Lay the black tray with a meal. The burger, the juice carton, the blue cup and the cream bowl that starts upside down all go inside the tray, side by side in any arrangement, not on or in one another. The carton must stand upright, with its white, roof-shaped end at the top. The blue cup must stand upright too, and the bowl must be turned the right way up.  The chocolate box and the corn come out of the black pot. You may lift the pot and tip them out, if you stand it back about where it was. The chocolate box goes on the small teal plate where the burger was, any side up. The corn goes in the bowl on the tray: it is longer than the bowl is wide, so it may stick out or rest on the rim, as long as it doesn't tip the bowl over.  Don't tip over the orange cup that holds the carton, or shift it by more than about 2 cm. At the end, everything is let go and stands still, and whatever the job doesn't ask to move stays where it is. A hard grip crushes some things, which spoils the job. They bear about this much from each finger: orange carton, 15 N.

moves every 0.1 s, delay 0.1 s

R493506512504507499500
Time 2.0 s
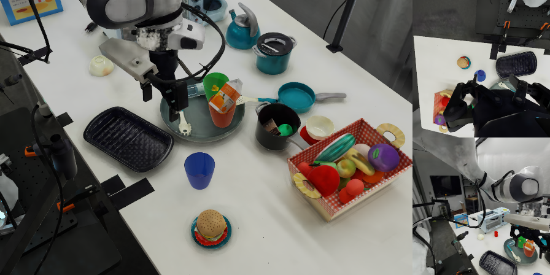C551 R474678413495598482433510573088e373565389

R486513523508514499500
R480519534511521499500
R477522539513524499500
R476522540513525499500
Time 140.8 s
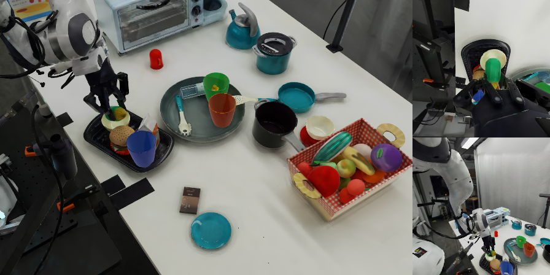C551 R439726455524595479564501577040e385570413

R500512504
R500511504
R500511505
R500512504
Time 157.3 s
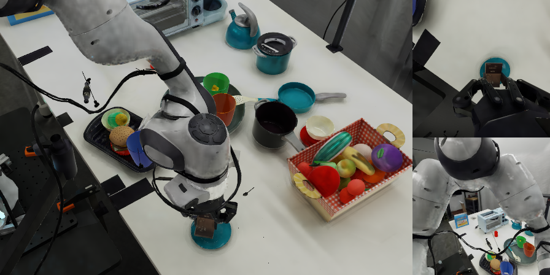C551 R499736377500600500598500482043e423589409

R509517497
R509518497
R509519496
R509516496
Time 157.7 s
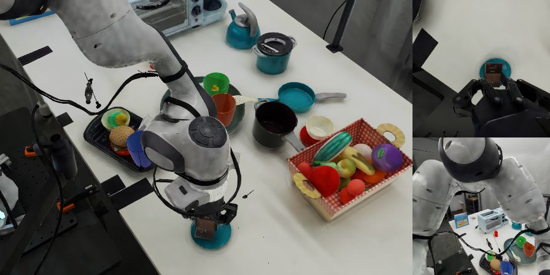C551 R499738377500600500598500482043e424590409

R509513496
R509511497
R509510497
R508509497
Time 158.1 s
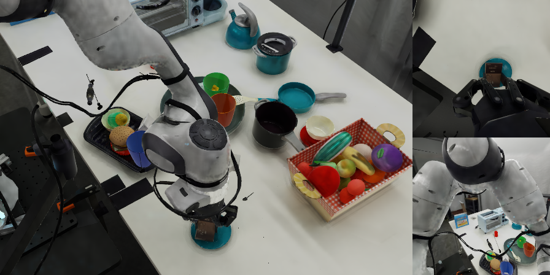C551 R500739377500600500598500483043e426591409

R507509497
R505507497
R503504499
hold
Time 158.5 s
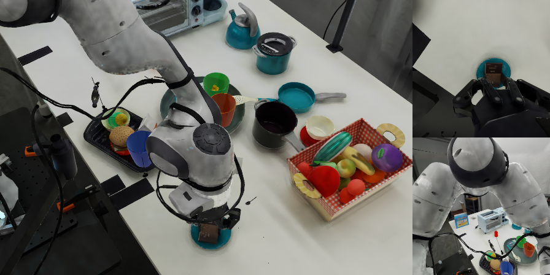C551 R502741376500600500599500484043e427593409

hold
R498501501
R497501501
R497501501
R497501501
R497501501
R497501501
R497501501
R497501501
R498501501
R498501501500501500517
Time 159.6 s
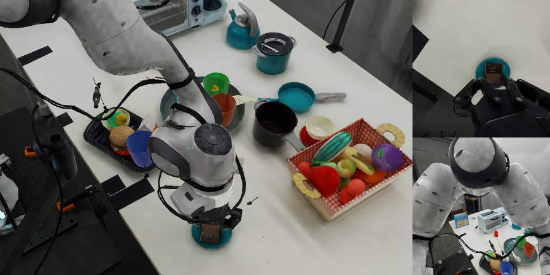C551 R502741376500600500599500484043e427594409

R498501501500501500517
R498501501500501501517
R499499500500500500508
R501497499
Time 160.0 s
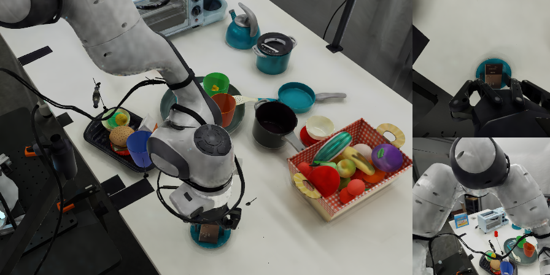C551 R501742376499600500599501484060e428594409

R501497499
R501497499
R501497499
R501497499
R501497499
R501497499
R501482499
R501467500
R500453501
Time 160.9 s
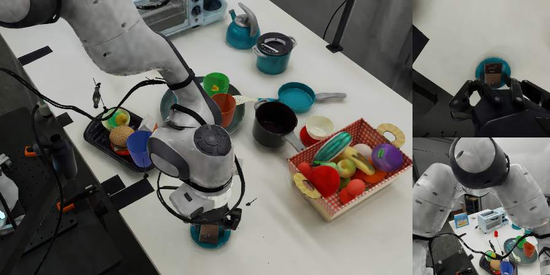C551 R502740375500600499599500484060e426592409

R497445505
R493442507
R491443508
R489445508
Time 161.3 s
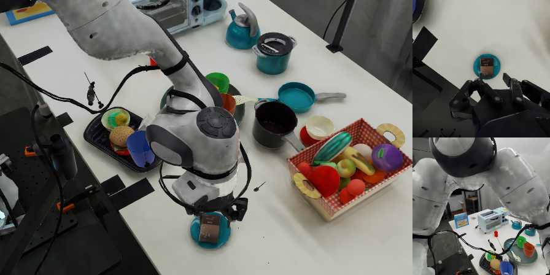C551 R504727374501600499599499485060e420586408

R489446507
R490462507
R491477507
R491490505
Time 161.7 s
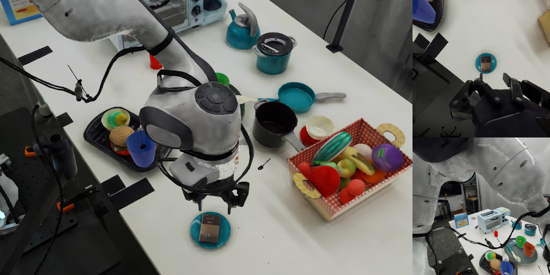C551 R504712375501600500599499485060e412579406

R492497504
R493498503
R496497503
R498496502
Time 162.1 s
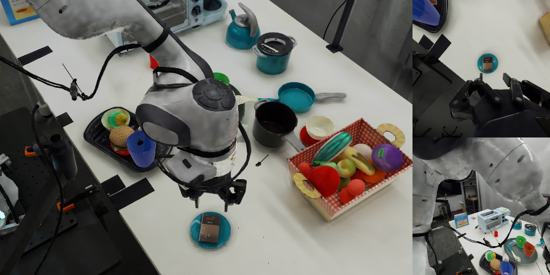C551 R502712376500600500599500484060e410578405

R499496501
R500497500
hold
hold
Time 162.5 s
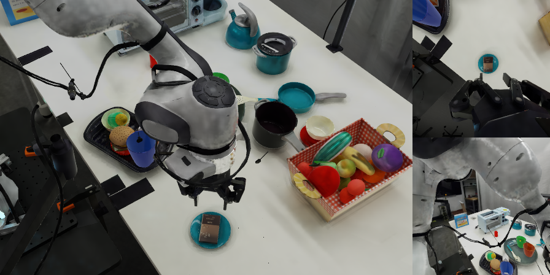C551 R502711376500600500599500484060e409577405

hold
hold
hold
hold
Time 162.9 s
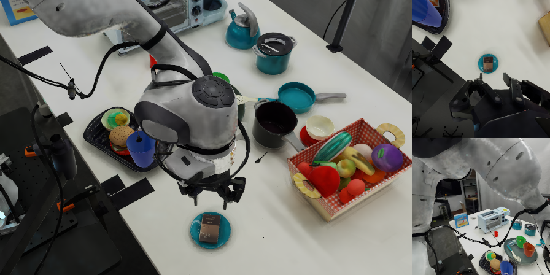C551 R502711376500600500599500484060e409577404

hold
hold
hold
hold
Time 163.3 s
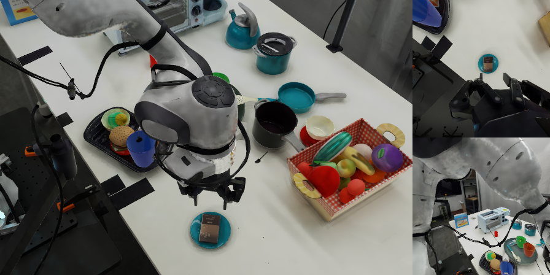C551 R502711376500600500599500484060e409577404

hold
hold
hold
hold
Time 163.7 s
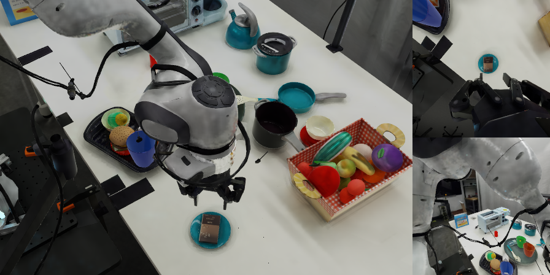C551 R502711376500600500599500484060e409577404

done
